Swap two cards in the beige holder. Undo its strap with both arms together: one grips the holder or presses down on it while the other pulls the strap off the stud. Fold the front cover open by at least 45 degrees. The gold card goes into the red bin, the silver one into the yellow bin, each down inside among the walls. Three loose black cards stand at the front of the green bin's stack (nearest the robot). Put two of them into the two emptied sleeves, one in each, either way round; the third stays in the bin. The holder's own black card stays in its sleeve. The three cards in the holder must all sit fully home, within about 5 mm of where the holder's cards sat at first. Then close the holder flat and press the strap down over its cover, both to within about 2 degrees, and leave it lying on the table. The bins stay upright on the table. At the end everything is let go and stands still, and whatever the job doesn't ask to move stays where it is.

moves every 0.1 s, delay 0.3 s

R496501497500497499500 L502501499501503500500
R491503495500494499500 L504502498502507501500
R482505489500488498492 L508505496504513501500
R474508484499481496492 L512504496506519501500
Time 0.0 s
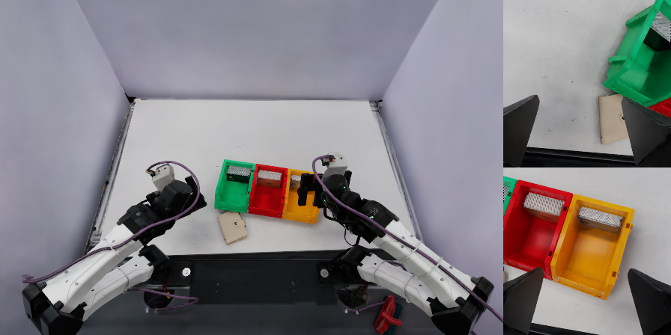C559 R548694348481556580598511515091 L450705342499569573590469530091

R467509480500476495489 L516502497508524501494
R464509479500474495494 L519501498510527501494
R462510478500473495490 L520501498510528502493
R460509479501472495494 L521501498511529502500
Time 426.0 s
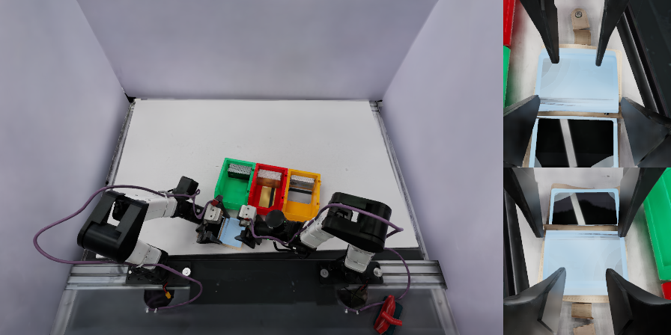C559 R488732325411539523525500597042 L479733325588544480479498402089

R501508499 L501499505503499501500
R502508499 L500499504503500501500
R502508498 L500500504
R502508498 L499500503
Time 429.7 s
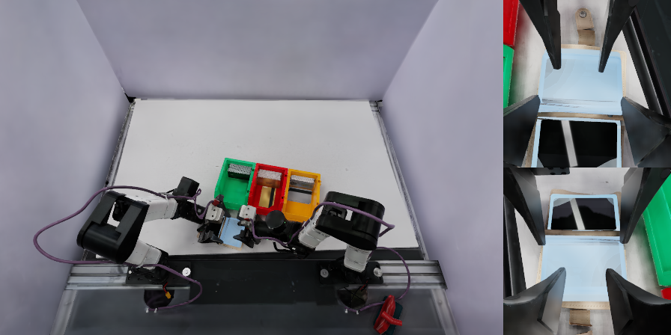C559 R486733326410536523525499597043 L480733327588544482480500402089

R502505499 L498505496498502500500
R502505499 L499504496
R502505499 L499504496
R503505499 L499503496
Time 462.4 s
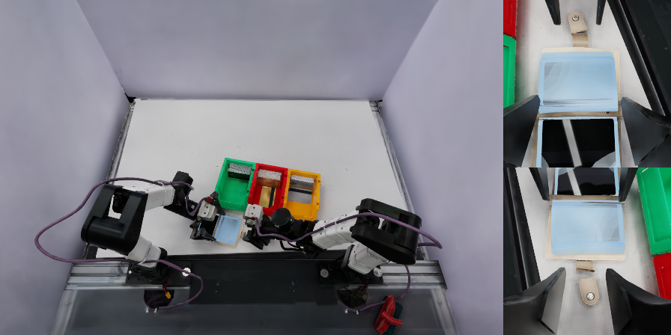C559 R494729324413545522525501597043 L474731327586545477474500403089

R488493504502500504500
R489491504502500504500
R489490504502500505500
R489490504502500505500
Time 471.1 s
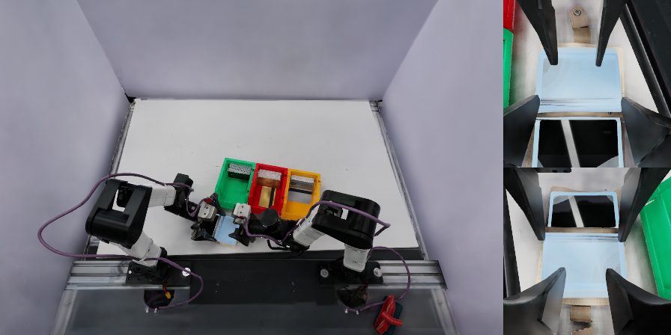C559 R482733327410537524525499597043 L474734328587543478475499403089

R502503499
R502503499
R502503499
R502503499
R502503498
R502503499
R502503499
R502503499
R502503498
R502503499 L499501501501499501495
R502503499 L499501501501499501495
R502503499 L499501500501499501493
R502503499
R502503499
R502503499
R502503499 L499500500501500501507
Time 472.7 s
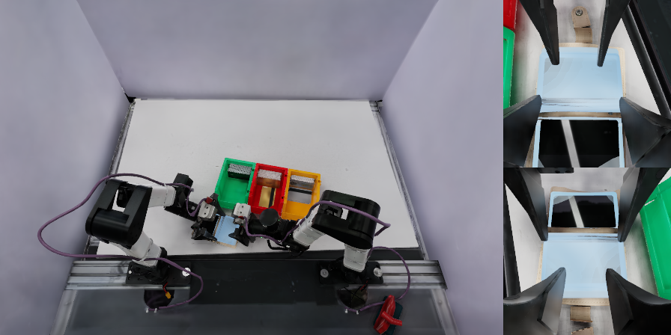C559 R482733327410537524525499597043 L474734328587543478476499403085

R502503500
R502503500
R502503499
R502503499
R502503499
R502503499
R502503499
R502503499
R502503499
R502503499
R502503499
R502503499 L498500500
R502503499 L496500501
R502503499 L495499501
R502503499 L493499502
R502503499 L491499502
R502503499 L489499503
R502503499 L489498504
R503503499 L488498504
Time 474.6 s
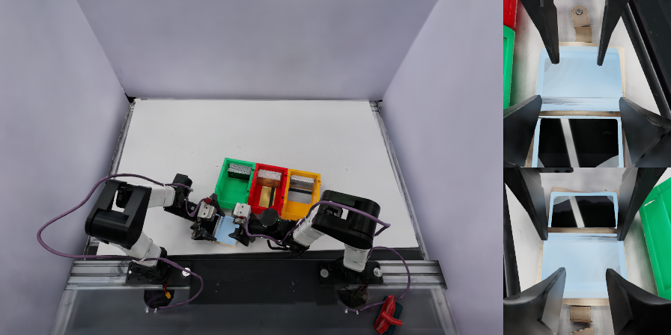C559 R482732327410537524525499597043 L474734328588543479477500403085

R502503499 L487498504501502502500
R503503499 L487498505501502503500
R502503499 L490498504501502503500
R502503499 L493498502501502503500
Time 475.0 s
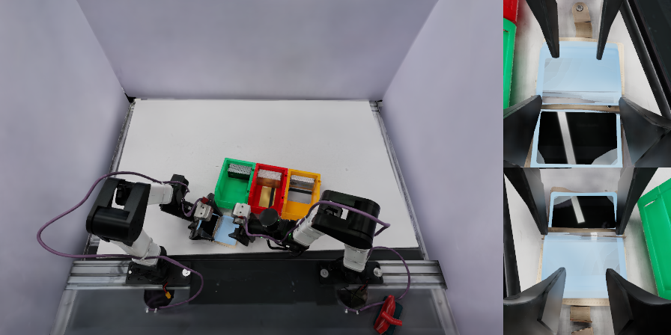C559 R482732327410537524525499597043 L471734328588542479477500403085

R502503498 L494499502501501502500
R502503499 L495499502
R503503499 L495499502
R503503500 L496498502
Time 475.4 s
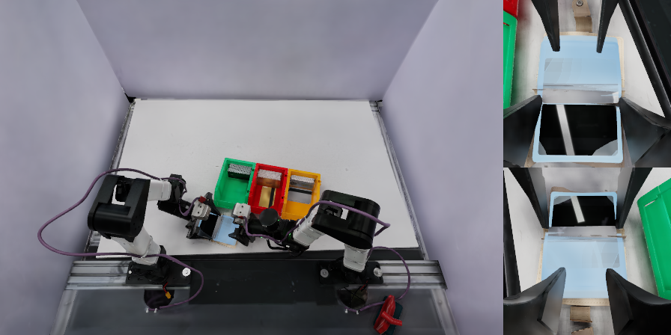C559 R482732327410537524525499597043 L470734329588542479477500403085

R503503499 L497499502
R503503499 L498499502
R502503499 L499499502
R503503499 L499499501
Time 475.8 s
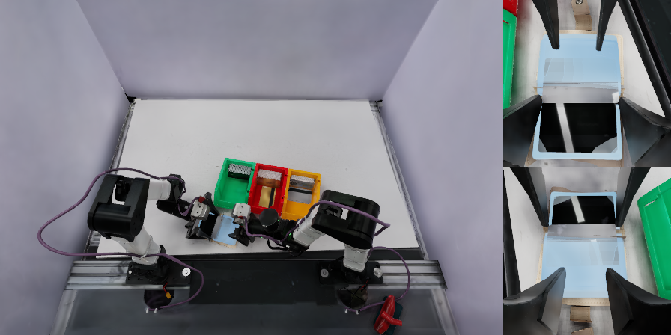C559 R482732327410537524525499597043 L469734329588543478476500403085

R503503499
R503503499
R503503499
R503503499
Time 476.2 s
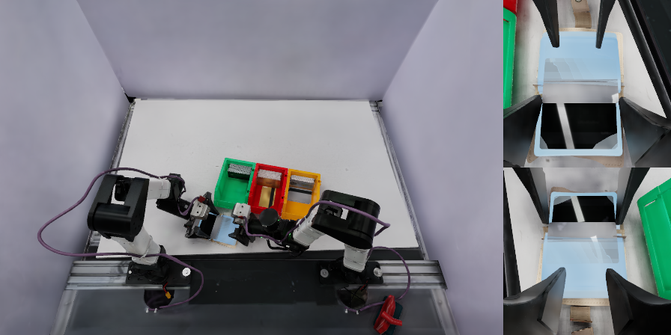C559 R482732327410537524525499597043 L469734329587544478476500403085

R503503499 L501500501500500500514
R503503499
R503503499
R502503499
R502503500
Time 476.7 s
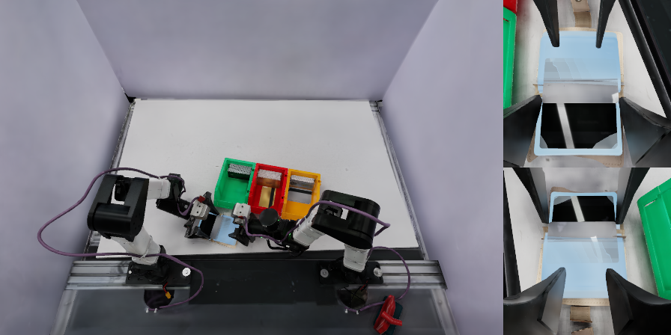C559 R482732327410537524525499597043 L469734329587544478476500403090

R502503500
R502503500
R502503499
R502502499 L502500499501500502500
R502503499 L503501499501500504500
R502503499 L504501499502500506500
R502503499 L504501497502501507500
R502503499 L502503496502500507500
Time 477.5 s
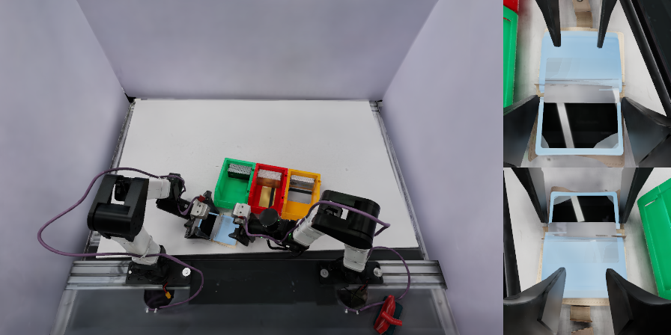C559 R482733327410537524525499597043 L469734330587545479476500403091

R502503499 L501505495500499507500
R502502499 L499507494500499506500
R502503499 L499507495500499505500
R502503500 L498506495500500503500
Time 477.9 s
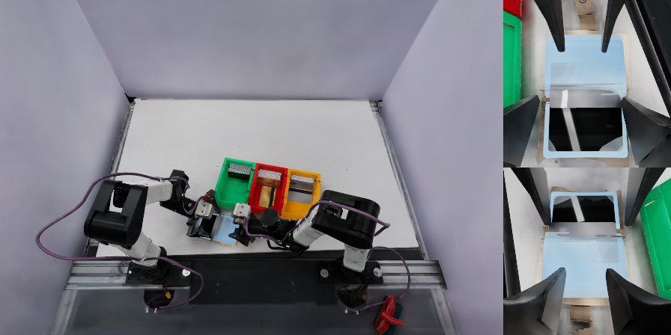C559 R482733327410537524525499597043 L470733330584550479475501403091

R502502500 L499505496
R502503499 L499504496
R502503499 L499504496
R502503499 L499504496
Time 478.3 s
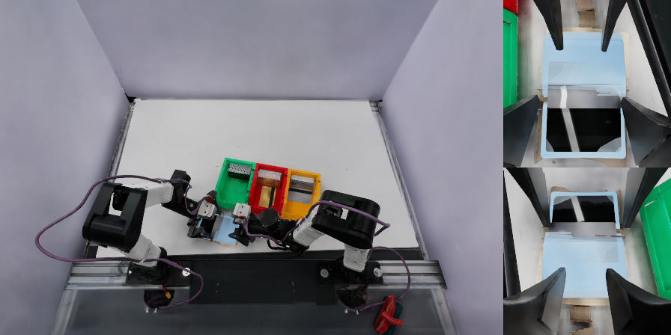C559 R482733327410537524525499597043 L470734330583552479476500403091

R502502499 L499504496
R502503499 L499504496
R502502499 L499504496
R502502500 L498504496
R502503499 L498504496
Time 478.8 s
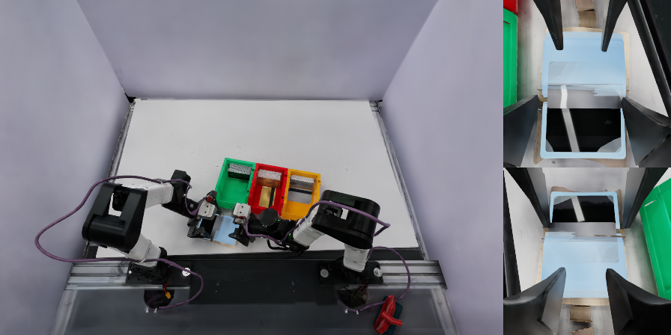C559 R482733327410537524525499597043 L471734330583552480476500403091

R502502499 L498504496
R502503499 L498502496
R502503500 L498500496
R502502500 L498498496
R502503499 L498496496
R502503499 L498496495
R502503499 L499496495
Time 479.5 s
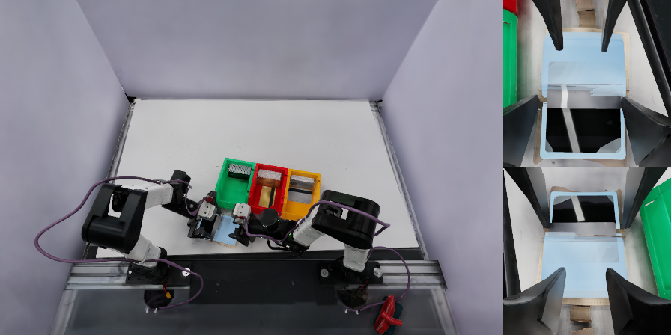C559 R482733327410537524525499597043 L471734330583552480476501403091

R502502499 L499497495
R502503499 L500497495
R502503499 L500497496
R502503500 L500497496
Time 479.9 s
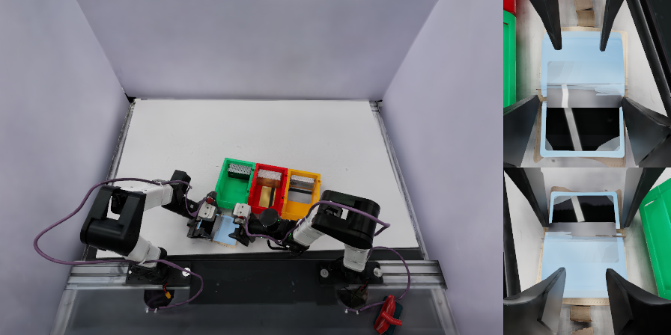C559 R482733327410537524525499597043 L470734329582554480476502403091

R502503499 L500497497
R502503499 L500497497
R502503499 L500497498
R502502500 L500497499
R502503500 L501497501
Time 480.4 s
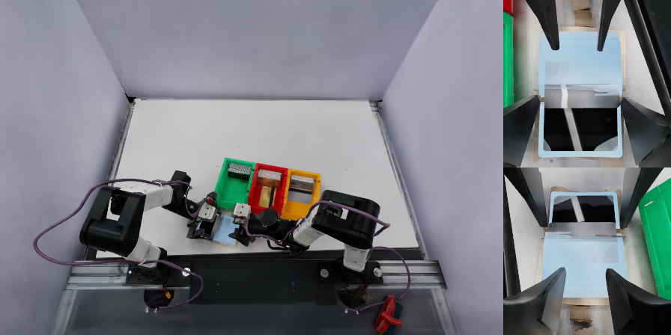C559 R482732327410537524525499597043 L470734329582554479475500403091

R502503499 L501498502
R502503499 L501498502
R502503499 L501498503
R502503499 L501498502
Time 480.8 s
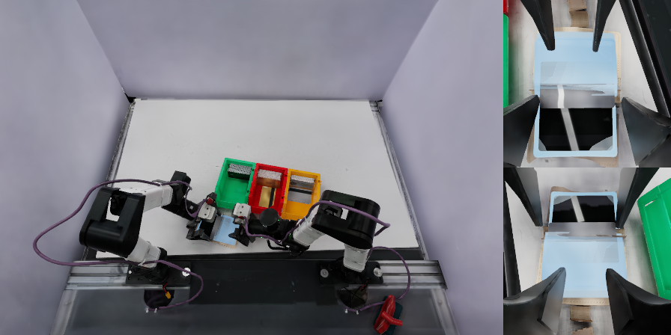C559 R482733327410537524525499597043 L470733328581554479475499403091

R502503499 L502498502
R502503499 L502498502
R502502499 L502498502
R502503499 L501498502
R502503500 L501498502
R502503500 L501498502
R502503499 L502498502
R502502499 L502499502
R502503499 L501499502
R502503500 L501499502
R502502499 L500499502
R502503499
R502503499
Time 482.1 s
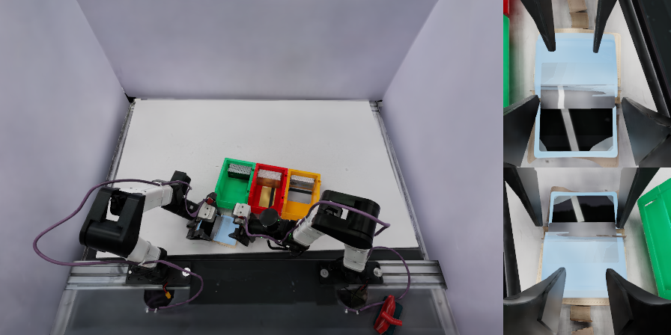C559 R482733327410537524525499597043 L470733328582554479475499403091

R502502499
R502502499
R502503499 L500502500
R502503499 L500504500
R502503500 L500505500
R502502499 L500506500
R502503499 L500508500
R502503499 L500509499
R502503500 L499509498
R502503499 L499508497
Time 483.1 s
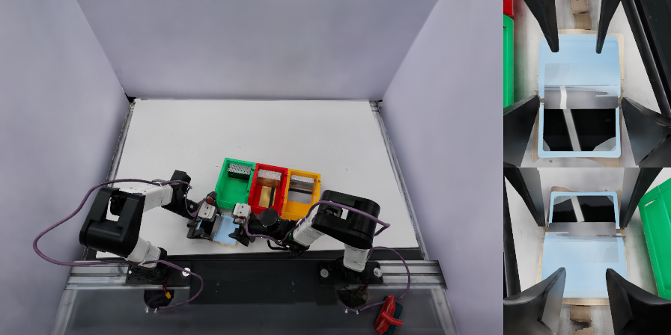C559 R482733327410537524525499597043 L471733329582553480475501403091

R502503499 L499507496
R502503499 L499507496
R502503500 L499507495
R502503499 L499506495
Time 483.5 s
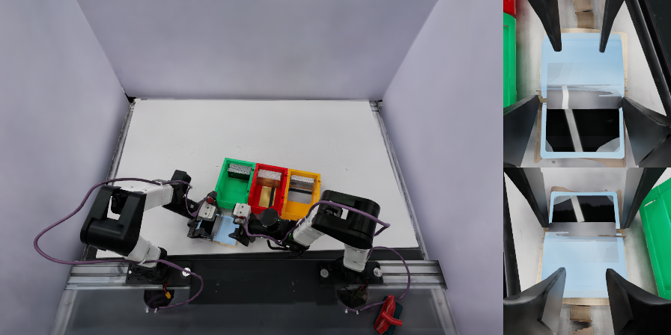C559 R482733327410537524525499597043 L471733329582553480475502403091

R502503499 L498506495
R502502499 L497505496
R502503499 L497505496
R502502499 L497505496
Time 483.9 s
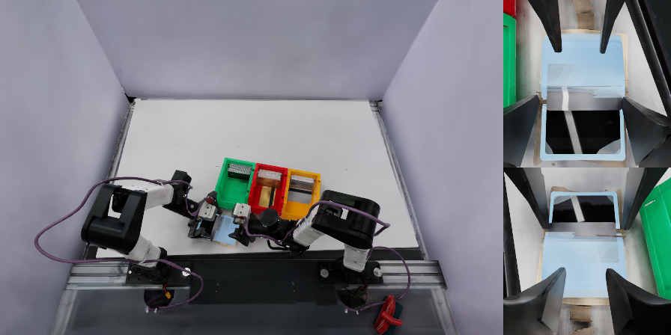C559 R482733327410537524525499597043 L471734329583552480475501403091

R502502499 L497505497
R502502500 L497505497
R502502500 L497502497
R502502499 L496500497499500503500
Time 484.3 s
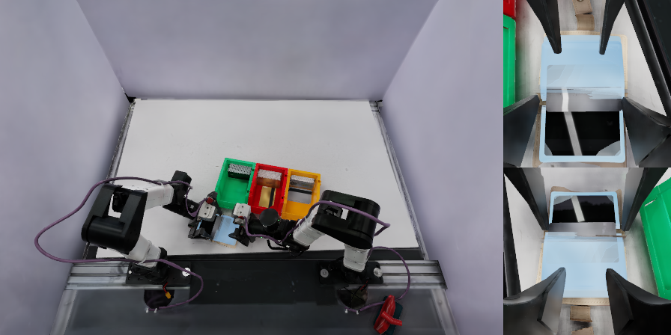C559 R482733327410537524525499597043 L471734329583552480475501403091

R502502499 L496498497499500503500
R502503499 L496495497499500503500
R502503499 L496495496499500503500
R502502499 L495495495499500503500
R502503499 L496496496
R502503500 L496498497
R502503499 L496500498
R502503499 L496501499
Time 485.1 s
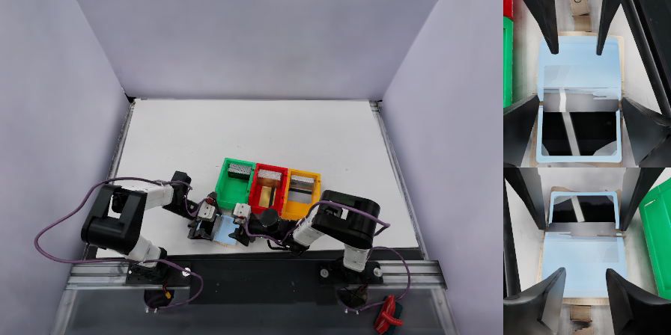C559 R482732327410536524525499597043 L471733328583551479475500403091

R502503499 L497500499
R502503499 L497500500
R502502499 L497500500
R502503499 L497500500
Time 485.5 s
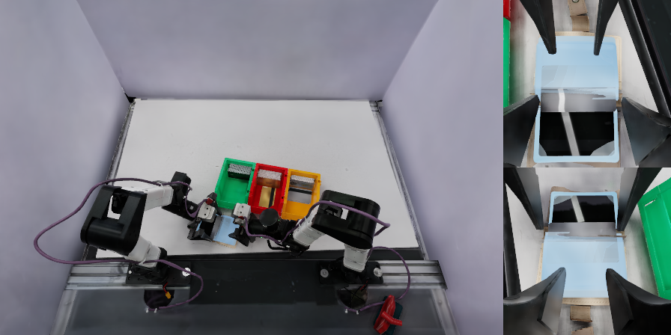C559 R482732327410536524525499597043 L471734328583552479475499403091

R502503500 L497500500
R502503500 L497499500
R502503499 L497499500
R502503499 L498499500
R502503499
R502503499
R502503499
R502503499
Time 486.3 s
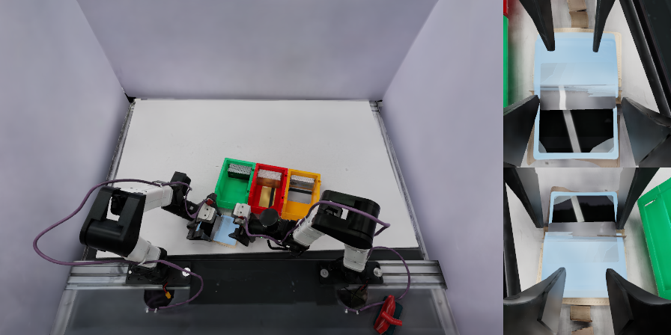C559 R482732327410536524525499597043 L470734328582554479475500403091

R502503500 L501499500
R502502499 L501500501
R502502499 L501501501
R502503499 L501502501
R502503500 L501502501
R502503499 L501503501
R502503499 L501503501
R502503499 L501503501
R502502500 L501503501
R502502499 L501503501
R502503499 L501503501
R502503499 L501503501
R502503499 L500502501
R502503499 L500502501
R502502499 L500502501
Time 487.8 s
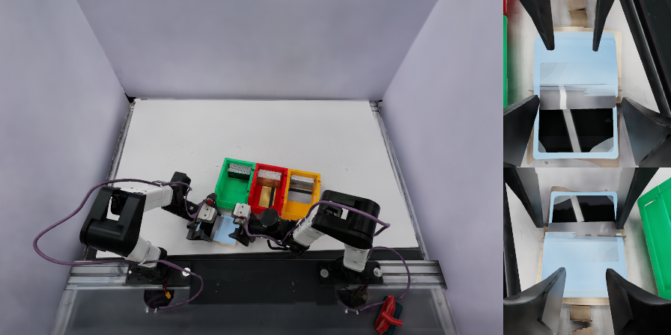C559 R482733327410537524525499597043 L470734328582553479475500403091

R502502500 L501502501
R502502499 L501501501
R502502499 L501501502
R501502499 L501501503
R502502500 L501501503
R502502500 L501501503
R502503499 L501501503
R501502499 L500501503
R501502499 L500501503
R502502499 L500501503
R502502499 L501501503
R502502499 L500501503
R502502500 L500501503
R502502500 L500501503
R502502500 L500501503
R501503499 L500501503
R501502499 L500500503
R501502499 L500498502
R501502499 L500496502
R502503499 L500495502
R501502499 L500495502
R502503500 L500495502
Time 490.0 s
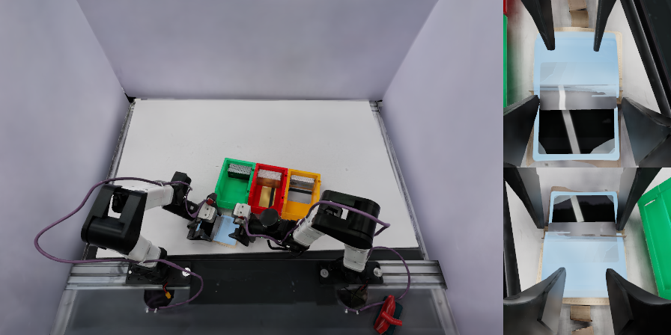C559 R482733327410536524525499597043 L470734328582553478475499403091

R502503500 L500495502
R502502500 L500495502
R501503499 L500496502
R501502499 L501496501
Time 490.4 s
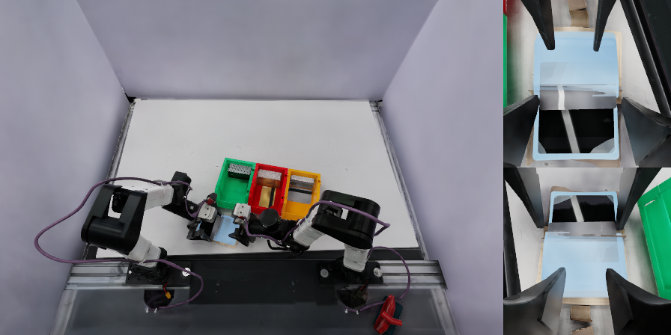C559 R482733327410536524525499597043 L470734328582553478475499403091

R501502499 L501497501
R502503500 L501498502
R502502499
R501502500
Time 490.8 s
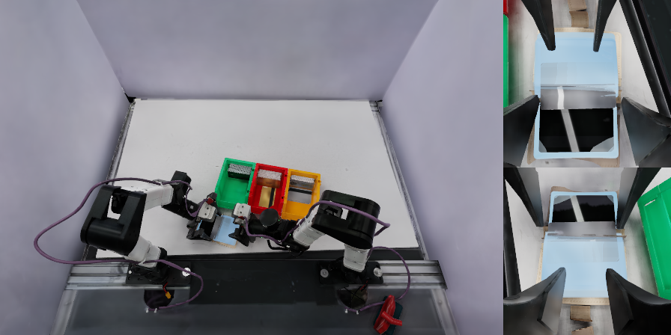C559 R482733327410536524525499597043 L470733328582554479475499403091

R501503499
R502502499
R502503500 L500501500
R502502500 L500502500
R502502500 L500503500
R501502499 L500503500
R501503499 L500504500
R501502499 L500504499
R501503499 L500504499
R501502499 L500504500
R502503500 L500504499
R502503500 L500504499
R502502500 L500503498
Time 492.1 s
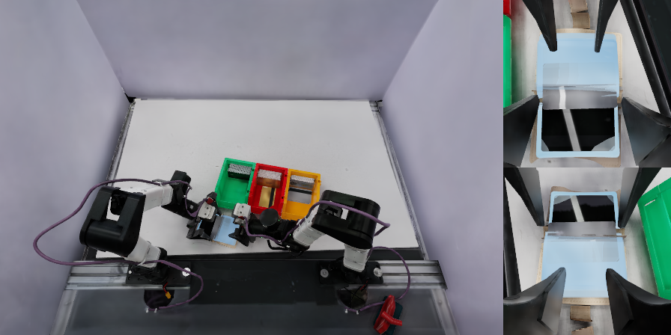C559 R482733327410536524525499597043 L470733328582554479475500403091

R501502499 L499502497
R502503499 L499502496
R502503499 L499501496
R501502499 L500501498
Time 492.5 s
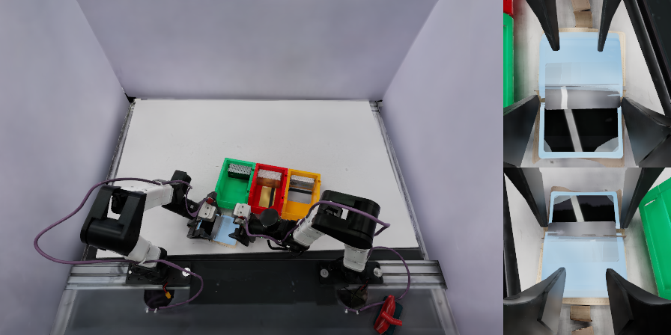C559 R482733327410536524525499597043 L470734329582554479475501403091

R502503500
R502503500
R502503500
R501502499 L500500500
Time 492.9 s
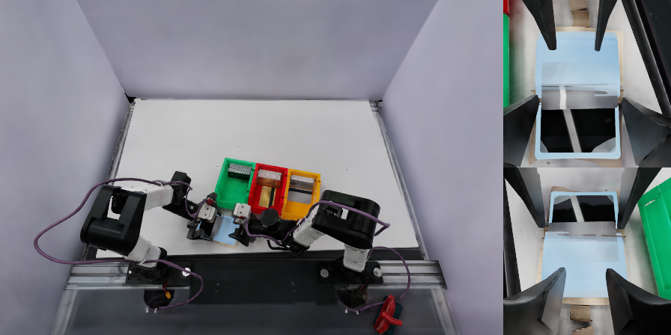C559 R482733327410536524525499597043 L470734328582554479475500403091

R501502499 L500501500
R501503499
R501503499 L500502500
R502502499 L500502500
R502502500 L500502500
R502502500
R502503500
R501503499
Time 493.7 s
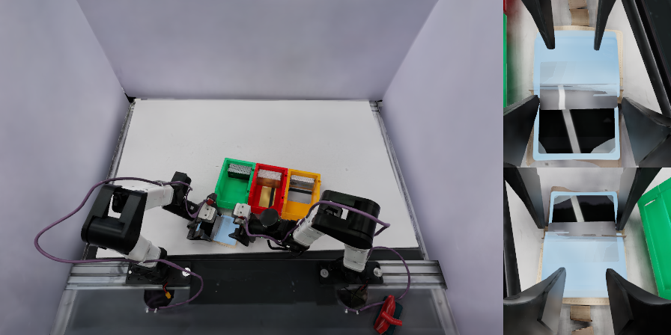C559 R482733327410536524525499597043 L470735328582554479475499403091

R501502499
R501502499
R502503500
R502503500
R502503499
R501502499
R501503499
R501502499 L500500501500499500495
R501502499 L500500501500499500495
R502503500 L500500501500499500494
R502502500
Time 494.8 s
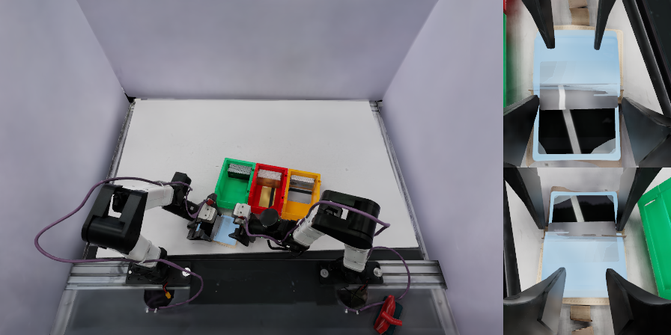C559 R482733327410536524525499597043 L470735328582554479475500403090

R502502500
R501502499
R501503499
R501503499 L500499500499500500495
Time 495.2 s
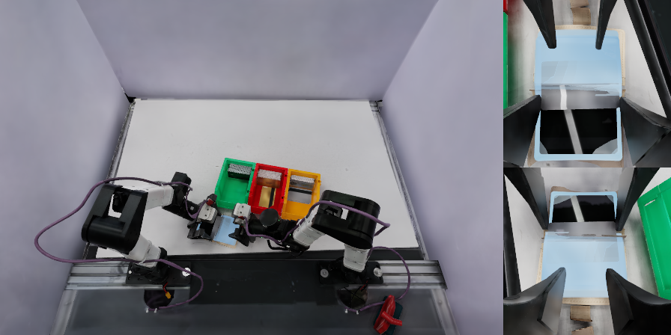C559 R482733327410536524525499597043 L470735328582554479475501403085

R502502500 L500499500500500500495
R502502500 L500499500500500500495
R502503500 L500499500500500500506
R501502499
R501503499
R501502499
R501502500
R502502500
R502503499
R501502499
R501502499
R502502500
R502503500
R501502499
R501502499
R501502499
R502502500
R502503500 L499499500
R501502500 L498499500
R501503499 L497499501
R501503499 L496499501
R501503499 L495499501
R502503500 L495499502
